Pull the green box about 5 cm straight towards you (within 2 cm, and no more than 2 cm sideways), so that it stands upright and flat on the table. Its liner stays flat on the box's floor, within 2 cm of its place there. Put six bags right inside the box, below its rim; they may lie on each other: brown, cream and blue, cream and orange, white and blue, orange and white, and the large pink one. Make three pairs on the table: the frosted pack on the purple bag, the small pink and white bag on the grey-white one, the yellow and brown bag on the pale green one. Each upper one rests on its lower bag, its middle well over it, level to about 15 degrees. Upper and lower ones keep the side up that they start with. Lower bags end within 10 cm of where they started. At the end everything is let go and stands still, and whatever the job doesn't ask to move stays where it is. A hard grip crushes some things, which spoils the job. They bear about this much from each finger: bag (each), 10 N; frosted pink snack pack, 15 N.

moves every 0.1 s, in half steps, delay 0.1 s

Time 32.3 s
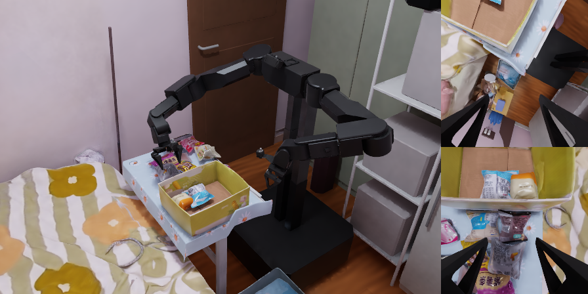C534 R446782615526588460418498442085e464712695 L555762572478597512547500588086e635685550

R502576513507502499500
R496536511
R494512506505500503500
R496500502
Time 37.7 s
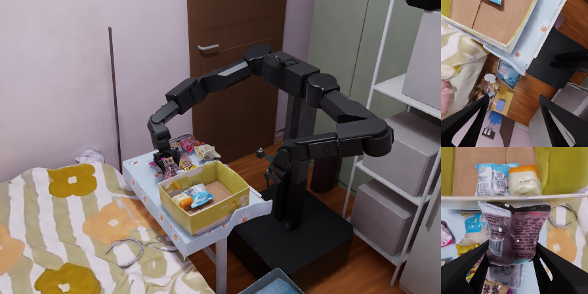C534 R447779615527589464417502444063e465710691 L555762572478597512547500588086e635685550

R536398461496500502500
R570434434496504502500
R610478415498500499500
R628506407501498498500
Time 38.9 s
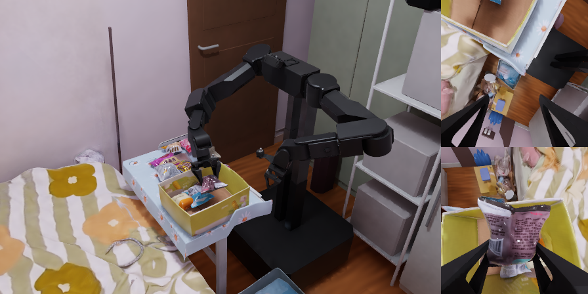C534 R492774572521587454411498454063e477719671 L555762572478597512547500588086e635685550

R495634513510504499500
R500602509508504498500
R507570499
R506560501
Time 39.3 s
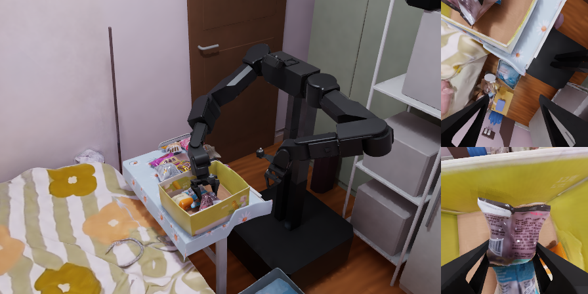C534 R490792574521587455410499456063e482725668 L555762572478597512547500588086e635685550

R503548506506500501500
R505532507507502499500
R507518504
R508516502
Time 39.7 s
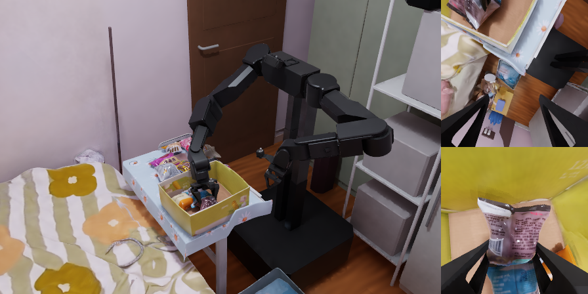C534 R489796574520588456410499456063e483726666 L555762572478597512547500588086e635685550

R510516503
R508516502
R508514502
R506508501
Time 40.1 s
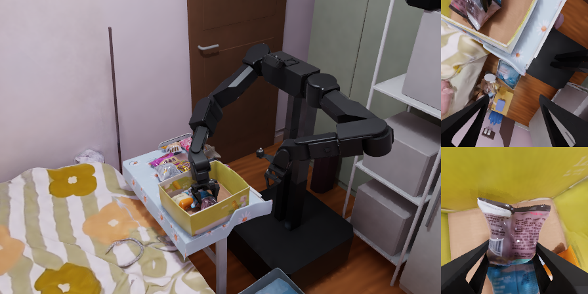C534 R490798574520588457410500457063e484727666 L555762572478597512547500588086e635685550

R502504501
hold
hold
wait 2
R500500500500498500523
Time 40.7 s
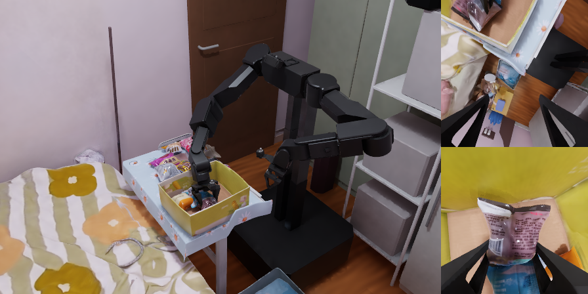C534 R490798575520588458410500457063e484727666 L555762572478597512547500588086e635685550

R500500500500500500523
R492480498499500502513
R489458496
R490422494
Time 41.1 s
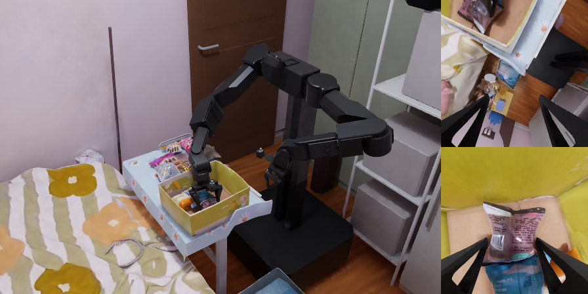C534 R491798575521589460410501456085e483726666 L555762572478597512547500588086e635685550

R487390490
R484364496492500502500
R493356505493498501500
R483394546493494501500
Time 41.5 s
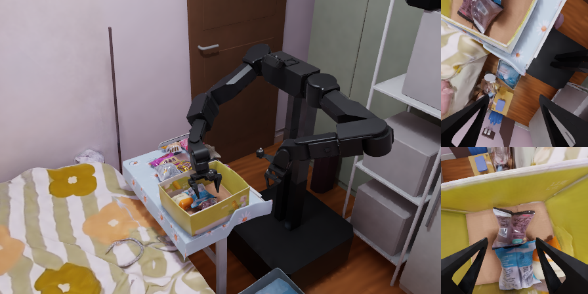C534 R490778576521590461410503457085e477722673 L555762572478597512547500588086e635685550

R464434580495496504500
R444474615e450518621
R446492623501498503500e458526626
R457500625
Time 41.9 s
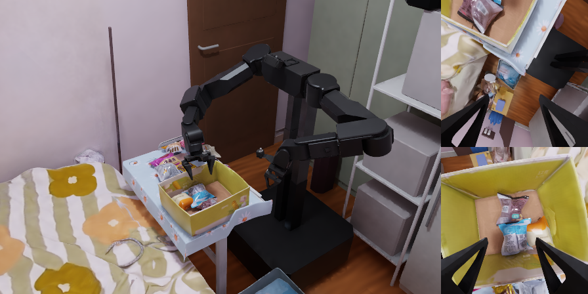C534 R480772596519591462410501457085e469720690 L555762572478597512547500588086e635685550

R454496621499496502500
R447490622500498504500
R447494622500498504500
R453496623501496503500
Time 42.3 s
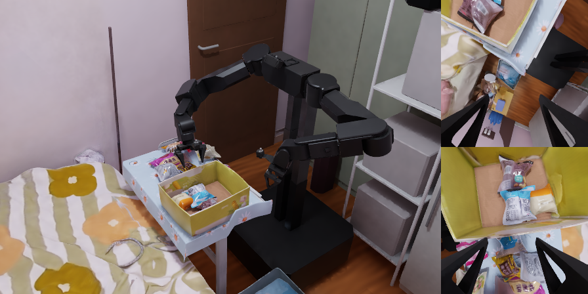C534 R470774620518592465411500455085e464721713 L555762572478597512547500588086e635685550

R449498625502500504500
R446496623502500504500
R446496623e512490604
R444498622501500503500e517490599
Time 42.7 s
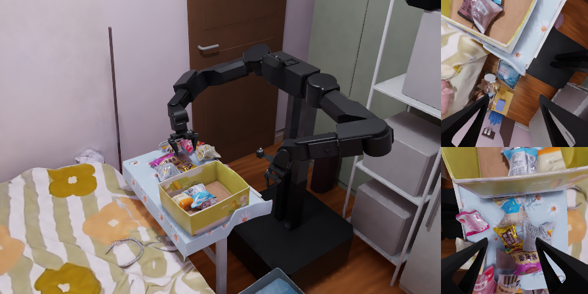C534 R460775645518593468412501453085e464718733 L555762572478597512547500588086e635685550

R443500624502502504500
R438500626503502506500
R432500627503504506500
R434510628507506504500
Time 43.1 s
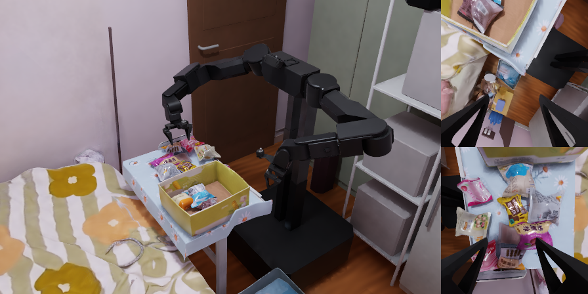C534 R451776669517594470413500450085e467716749 L555762572478597512547500588086e635685550

R435518626507506504500
R449542590502506504500
R464564560501508503500
R484562528
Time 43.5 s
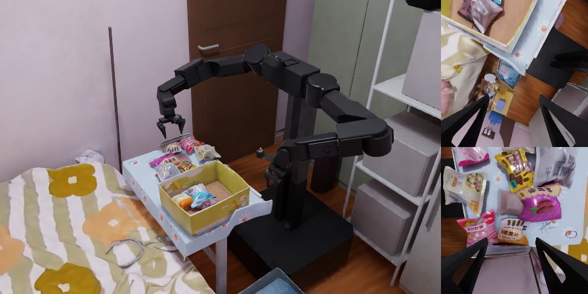C534 R441786689514596474413499452085e471716757 L555762572478597512547500588086e635685550

R496546502
R496516491
R495500497
R491492500
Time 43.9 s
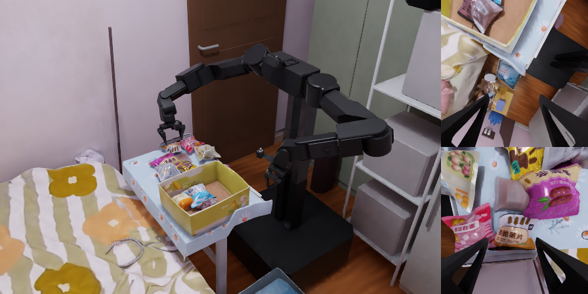C534 R442792689515595474412500452085e472720757 L555762572478597512547500588086e635685550

R491492500
R491492500
R491492500
R493494501
R495496502
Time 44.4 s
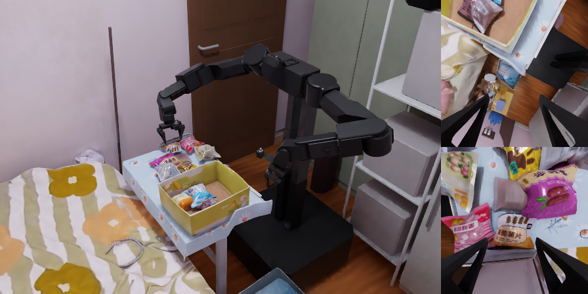C534 R441792689515595473412500453085e472720757 L555762572478597512547500588086e635685550

R497498501
hold
hold
R499524497
R500550496
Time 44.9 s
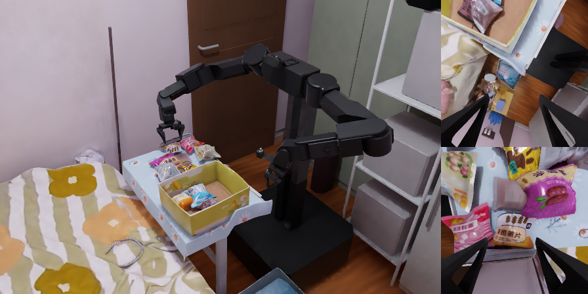C534 R440792689513595473412498452085e472722756 L555762572478597512547500588086e635685550

R510564494
R512564495
R505534498
R504510498
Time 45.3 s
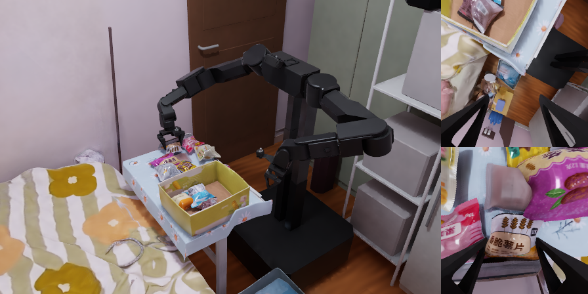C534 R440803689514595474412499452085e472725754 L555762572478597512547500588086e635685550

R505502496499500497495e493488496
R505502496499500497495e493486496
R504504505503498499495
R499500502500500500495
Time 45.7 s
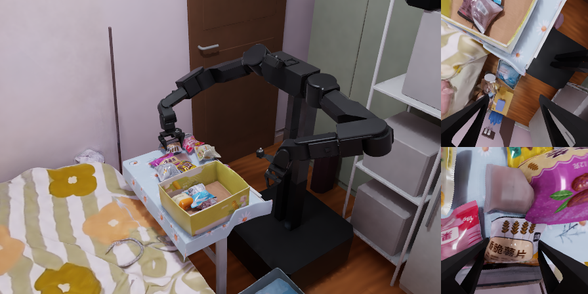C534 R442804688515595473412500452079e472725753 L555762572478597512547500588086e635685550

R499500502500500500495
R502500501500500500495
R499500502500500500495
R501498503500500500495
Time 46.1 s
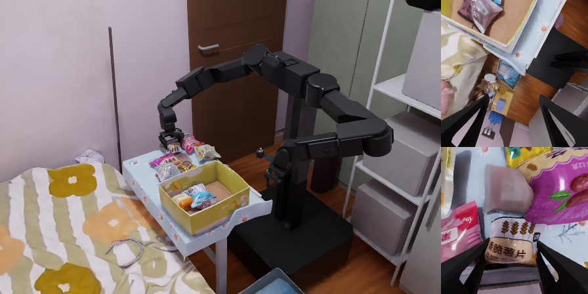C534 R442804688515595473412500452071e472724753 L555762572478597512547500588086e635685550

R495482502500500500495
R491466500500500500495e490472501
R489442496499500502495e489460507
R493430501
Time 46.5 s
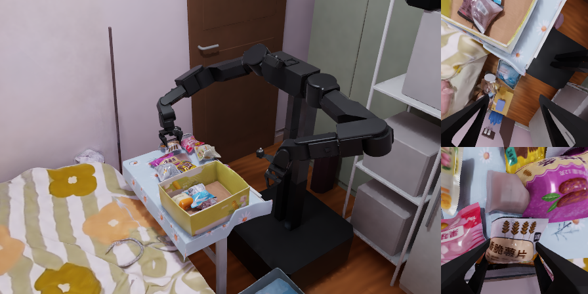C534 R440798688516595472411501454064e471721754 L555762572478597512547500588086e635685550

R501436498
R507448495
R510474494
R507490495
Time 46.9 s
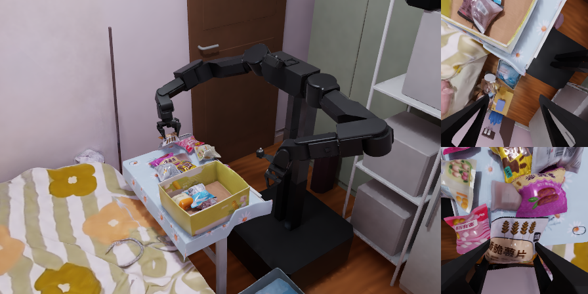C534 R439787688514595472411500454064e470715756 L555762572478597512547500588086e635685550

R509500496
R509500496
R507500495
R507500495
R506500497
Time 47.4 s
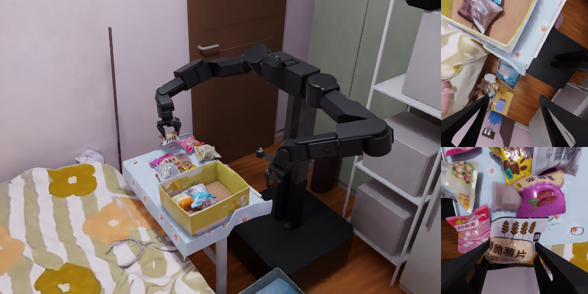C534 R439787688515595472412500453064e470715756 L555762572478597512547500588086e635685550

R505500498
hold
hold
hold
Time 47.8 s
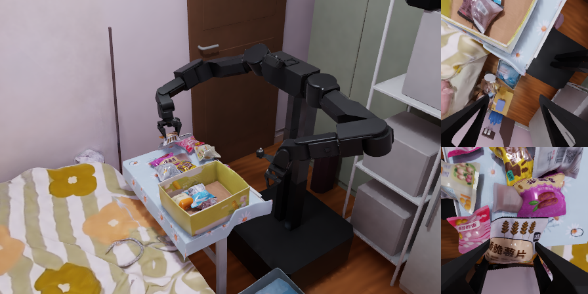C534 R440787687515595472412500453064e470715756 L555762572478597512547500588086e635685550

hold
R512492484
R524480465500498500500
R544462431498494499500
R557446404496494500500
R568440389496490502500
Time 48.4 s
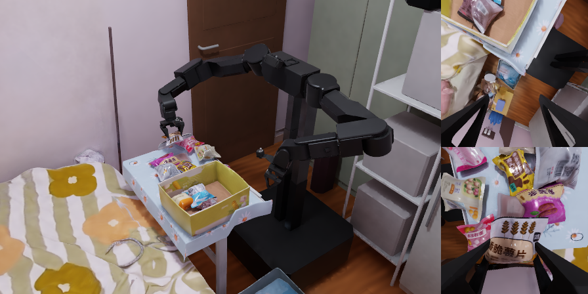C534 R446781679515595474411501455064e468713753 L555762572478597512547500588086e635685550

R580442380496486500500
R583444379496486500500
R580446380496490500500
R583452379494490499500
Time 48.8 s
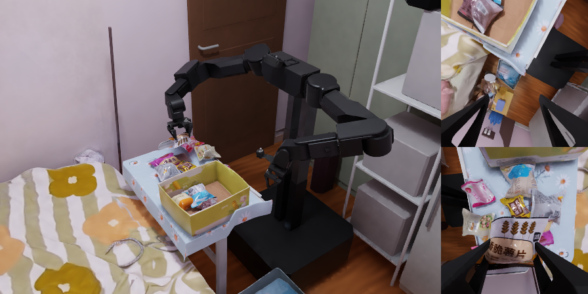C534 R460771657516595474412501452064e465713742 L555762572478597512547500588086e635685550

R584456377494490499500
R585466378496490500500
R585470378496490500500
R587480379497492498500
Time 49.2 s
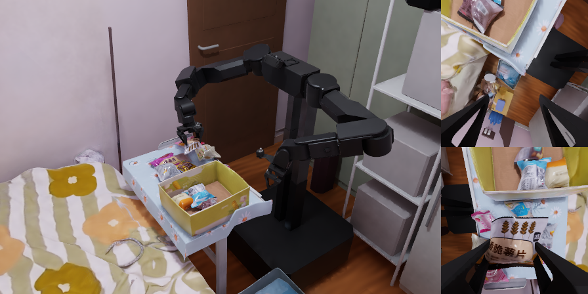C534 R475765634517595473414500449064e462715724 L555762572478597512547500588086e635685550

R585486378497492498500
R581492378498494499500e509486371
R572496378e515478368
R563496381501498503500
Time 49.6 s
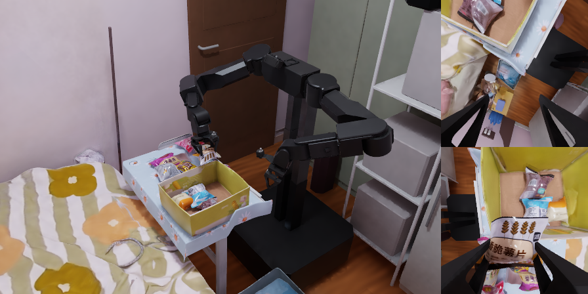C534 R492763611518594473416500445064e464716700 L555762572478597512547500588086e635685550

R570500381
R566514383500500500500
R561518385
R536560421e547510417
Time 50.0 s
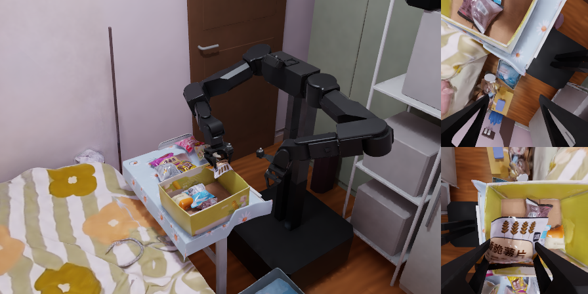C534 R507765590520594472418501443064e471716679 L555762572478597512547500588086e635685550

R515600453502502501500e540530449
R491628488506504501500
R489638499506508497500
R497608501505504498500
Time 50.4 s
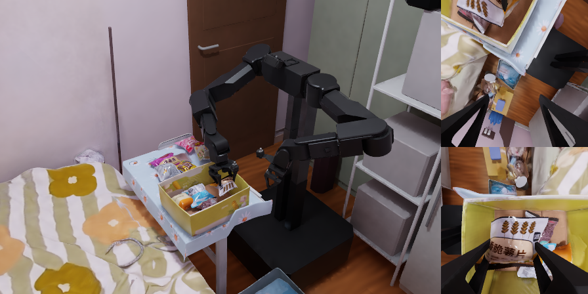C534 R508785584519594471417499444064e478721670 L555762572478597512547500588086e635685550

R502576497
R499552493
R498546495
R501532498
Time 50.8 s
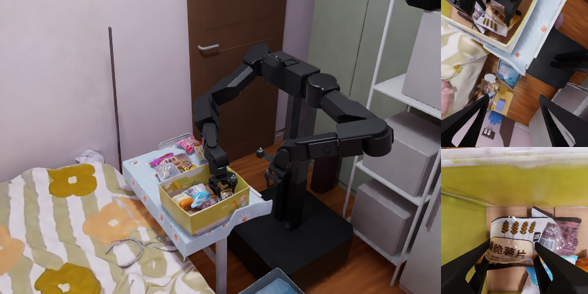C534 R508796583519594471417499444064e481726669 L555762572478597512547500588086e635685550

R505518498
R503504495
R504502493
R504504493
R504502493
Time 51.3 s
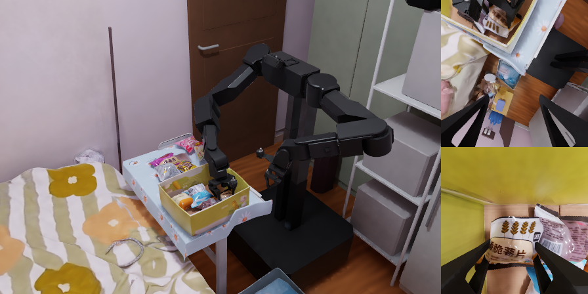C534 R508798584519594472417500444064e482727668 L555762572478597512547500588086e635685550

R502502497
hold
hold
hold
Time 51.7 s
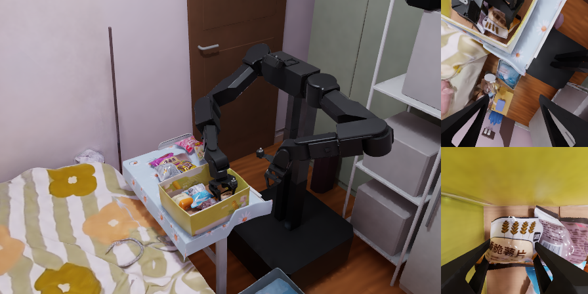C534 R508798583519594472417500444064e482727668 L555762572478597512547500588086e635685550

hold
hold
hold
R500500500500500500522
R501500498500500500522
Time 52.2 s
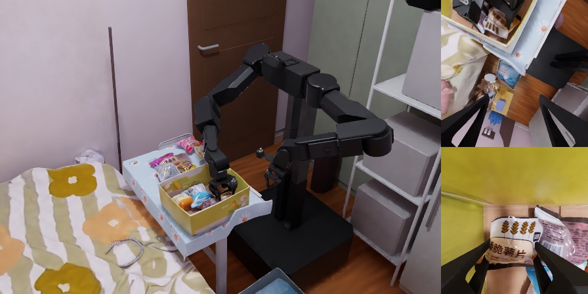C534 R508798583519594472417500444072e482727668 L555762572478597512547500588086e635685550

R495480497500500500513
R489460496
R490422494
R490390490
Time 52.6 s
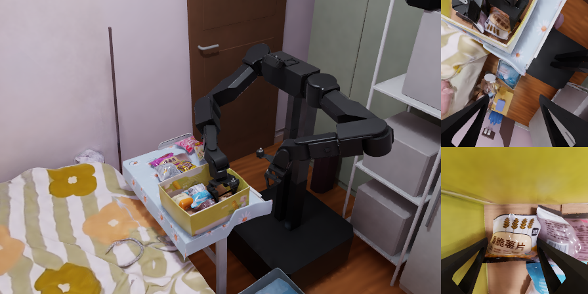C534 R508795584519595475417503444084e481725668 L555762572478597512547500588086e635685550

R493366496493498501500
R494362510495498502500
R483402555496494502500e452472565
R467442591496492502500e444486595
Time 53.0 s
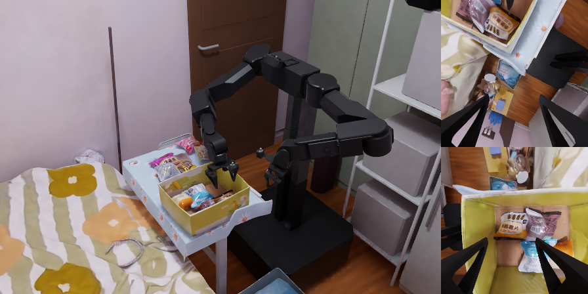C534 R506772586518595474418500443084e475718675 L555762572478597512547500588086e635685550

R452484625501496503500
R451500635505496503500
R463504633503492502500
R467504631503490502500
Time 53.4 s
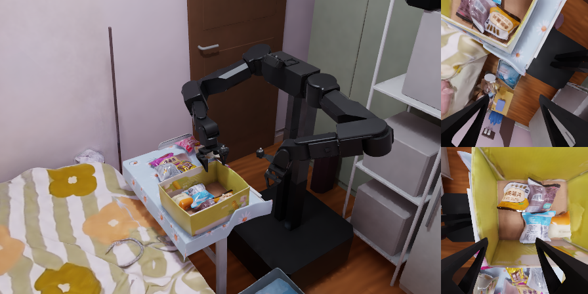C534 R495771610516596477418499443084e465716696 L555762572478597512547500588086e635685550

R461504634505492503500e473472620
R458506635507494504500e480466620
R457506637509494505500
R452496629503494506500
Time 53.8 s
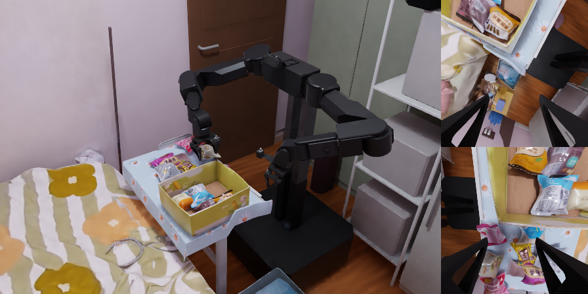C534 R485774637515597482420501440084e462712719 L555762572478597512547500588086e635685550

R455498628503494506500
R454502633506496506500
R454504633507496504500
R453504632506496506500
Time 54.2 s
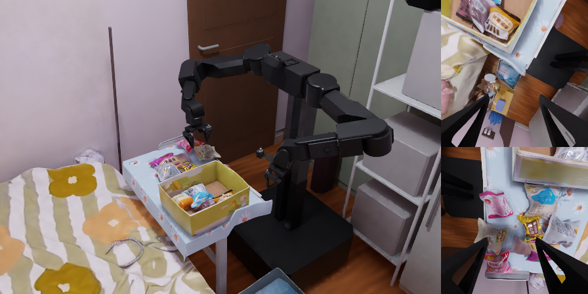C534 R475774662512598485423500436084e464707741 L555762572478597512547500588086e635685550

R453506632506498506500
R457508632507498504500
R457514628507498504500
R452518620505500503500
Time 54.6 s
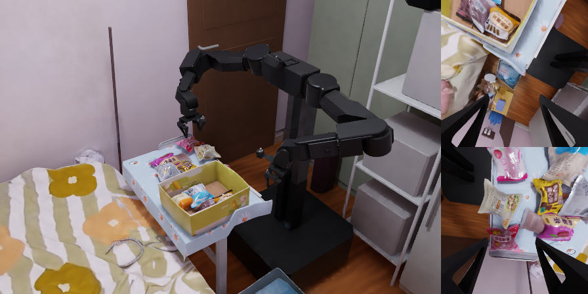C534 R466777687509599490427500432084e469703759 L555762572478597512547500588086e635685550

R459542589503504502500
R468564560503506502500e521530528
R490562529e509538508
R500550504
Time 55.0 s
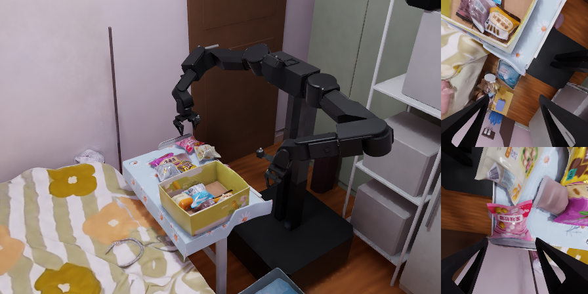C534 R461789703508599494426502433084e473704766 L555762572478597512547500588086e635685550

R498522492
R493500492
R497496498
R497496498
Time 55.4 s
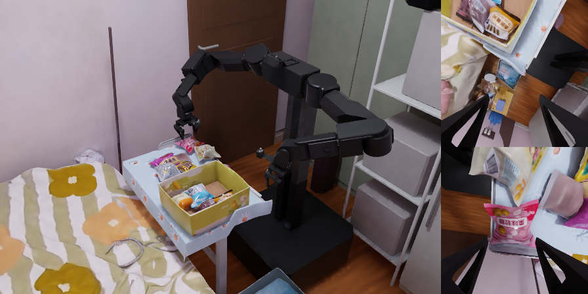C534 R460792702508599493426501433084e474707766 L555762572478597512547500588086e635685550

R497496498
R497496498
R497496498
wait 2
R500516500
R501532498499500502500
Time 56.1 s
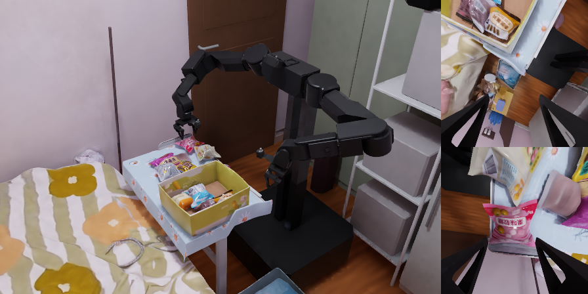C534 R460792701507599492426500433084e474708766 L555762572478597512547500588086e635685550

R504546500
R507546495
R505540496
R504536498
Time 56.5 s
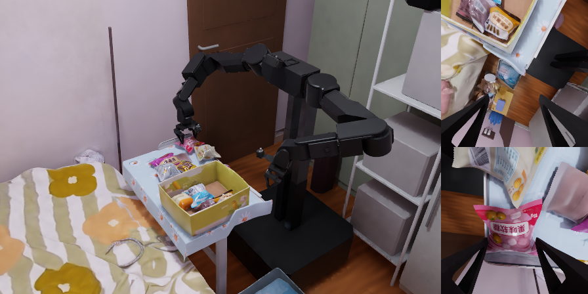C534 R460801701507599492426499433084e473711764 L555762572478597512547500588086e635685550

R504522500
R504510500
R503504499500498500495
R503504499500498500495
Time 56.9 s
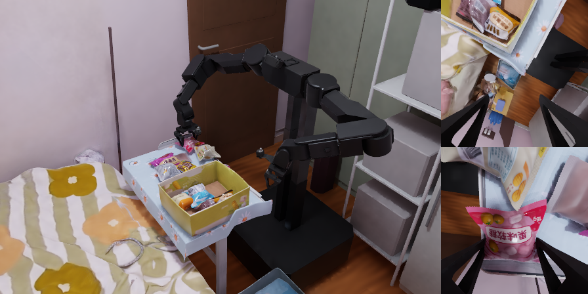C534 R460803701507599492426499433083e473713763 L555762572478597512547500588086e635685550

R503504499500500500495
R504504500500500500495
R504502500501498498495
R504500498501498498495
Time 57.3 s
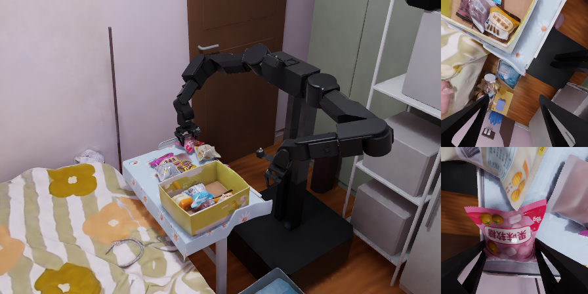C534 R460803701506599492426499433074e473713763 L555762572478597512547500588086e635685550

R500500496500500500495
R498500499499500502495
R495484502500500500495
R490466501500500500495
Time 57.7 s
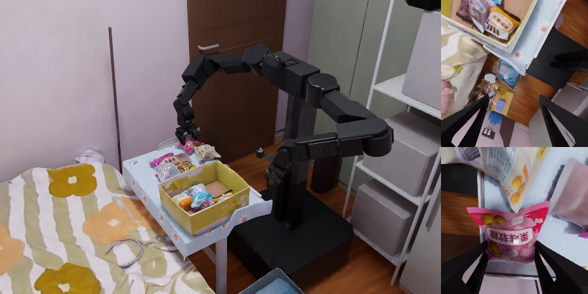C534 R460803701507599492426500433067e473712763 L555762572478597512547500588086e635685550

R490440497499500502495
R486420497
R494424499
R499438497
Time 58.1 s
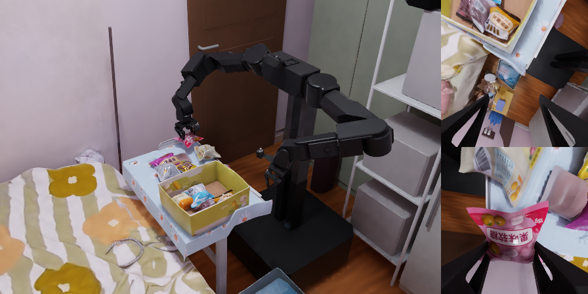C534 R459792701507600493425501434063e473709765 L555762572478597512547500588086e635685550

R504464498
R499480497
R501490498
R501490498
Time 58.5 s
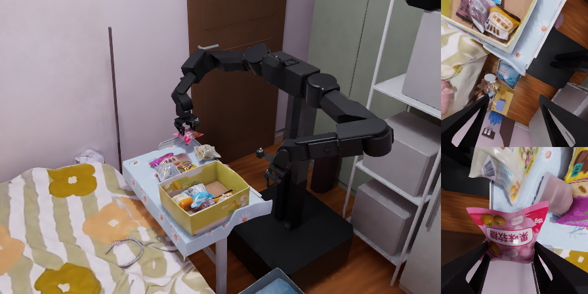C534 R459789701507599493426500433063e473706766 L555762572478597512547500588086e635685550

R501490498
R501490498
R500492500
R500494500
R501496498
